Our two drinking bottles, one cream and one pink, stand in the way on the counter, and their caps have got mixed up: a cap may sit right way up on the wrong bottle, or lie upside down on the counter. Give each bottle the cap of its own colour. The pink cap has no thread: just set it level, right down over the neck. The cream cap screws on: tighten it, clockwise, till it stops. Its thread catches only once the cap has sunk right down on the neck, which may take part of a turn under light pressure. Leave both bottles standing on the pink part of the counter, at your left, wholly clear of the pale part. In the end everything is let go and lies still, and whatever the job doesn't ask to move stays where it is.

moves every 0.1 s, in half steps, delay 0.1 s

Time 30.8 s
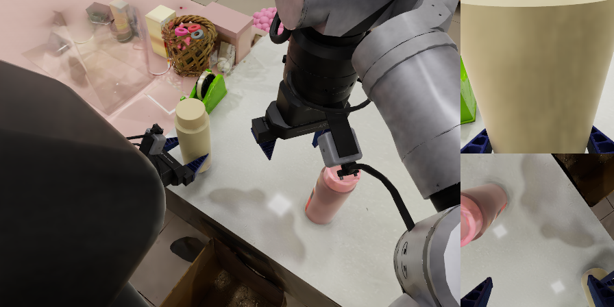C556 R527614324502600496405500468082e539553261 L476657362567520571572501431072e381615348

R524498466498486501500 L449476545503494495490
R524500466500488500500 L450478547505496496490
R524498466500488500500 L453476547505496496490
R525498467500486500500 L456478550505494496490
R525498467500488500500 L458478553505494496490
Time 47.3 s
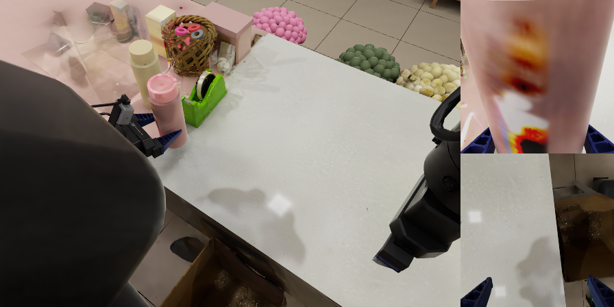C556 R557612288504600497434500425082e553551224 L460654378572518567568500427069e362594345

L434504536503486500490
L433506535501486502490
L433504535501484502490e486484488
L435506533503484500490e486488488
L436504535503484500490
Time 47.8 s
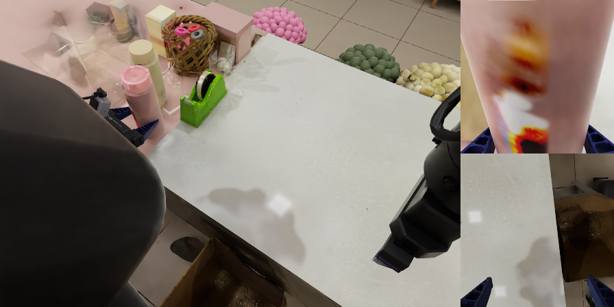C556 R557612288504600497434500425082e553551224 L443655386562518576577500437069e360589343

L443504532501488502490
L459502522500492500490
L471512515503494500490
L479520512503494500490
L482522509
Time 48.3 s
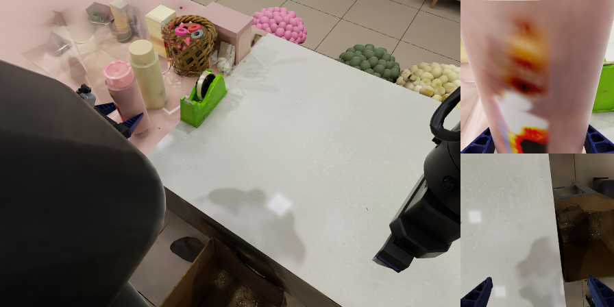C556 R557612288504600497434500425082e553551224 L434659392556517581582501443069e359588342

L486514508500496500490
L489512506
L492508503
L497506502
L500508500
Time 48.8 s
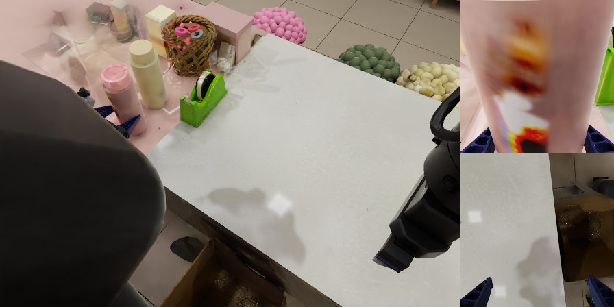C556 R557612288504600497434500425082e553551224 L431661393555518582583501444069e358591341

L500510500
L500510500
L501508502
L501504502
hold
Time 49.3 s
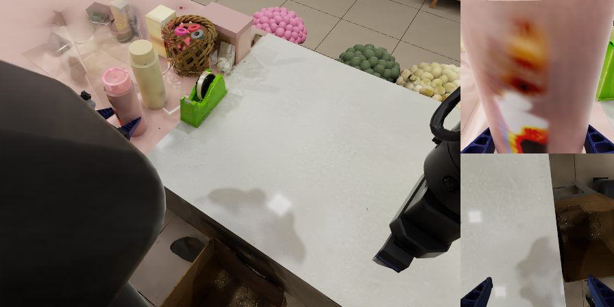C556 R557612288504600497434500425082e553551224 L431664393555517582583501444069e358593341

hold
hold
hold
L500502500500498500535
L499502498500498500535
L500500500500500500529
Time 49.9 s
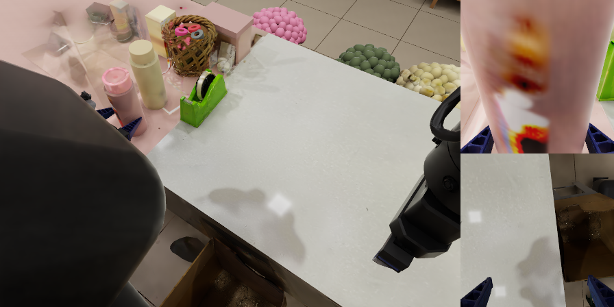C556 R557612288504600497434500425082e553551224 L431664393554517582583501445093e358593340

L500500500500500500510
L489496486
L479494470
L470492455
L469490453
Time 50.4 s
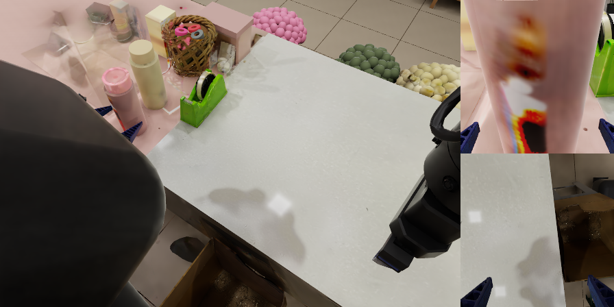C556 R557612288504600497434500425082e553551224 L428662388555517582583501445102e357591340

L474492464
L471472459
L465450449
L476470463
L492494486
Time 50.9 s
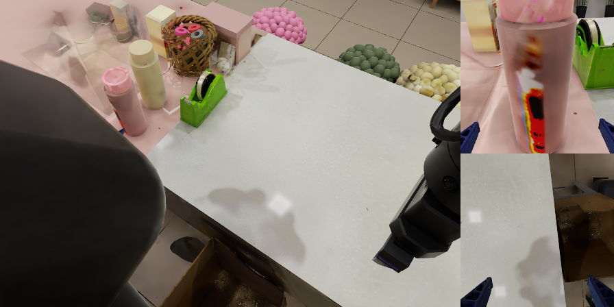C556 R557612288504600497434500425082e553551224 L421655378554517582583501445102e355585339

hold
hold
hold
hold
hold
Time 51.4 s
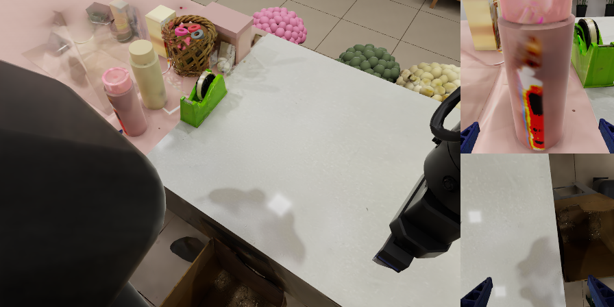C556 R557612288504600497434500425082e553551224 L421655378554517582583501445102e355584338

hold
hold
hold
hold
hold
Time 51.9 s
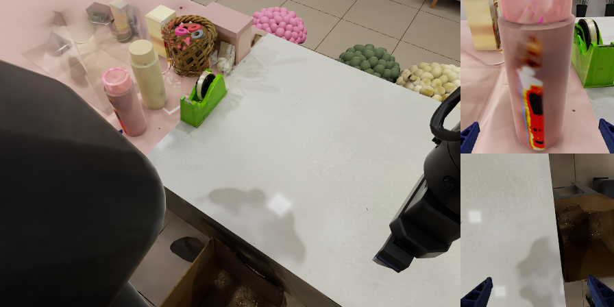C556 R557612288504600497434500425082e553551224 L421655378554517582583501445102e355584338

hold
hold
hold
hold
hold
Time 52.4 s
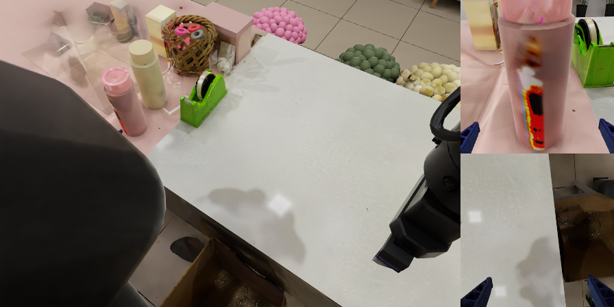C556 R557612288504600497434500425082e553551224 L421655378554517582583501445102e355584338

done
